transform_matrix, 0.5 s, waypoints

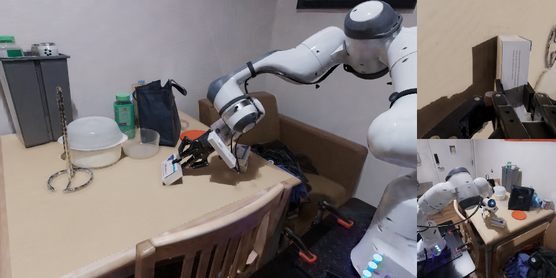R 612 179 47, 37 69 -63, 31 55 78, 26. Camera -59 643 522, 68 -61 -41, -64 -77 7
matrix: -0.877 0.307 0.369 0.612 0.480 0.547 0.686 0.179 0.009 0.779 -0.627 0.047; gripper: 0.026

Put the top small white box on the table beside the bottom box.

matrix: -0.877 0.302 0.372 0.612 0.480 0.551 0.683 0.179 0.001 0.778 -0.629 0.048; gripper: 0.065
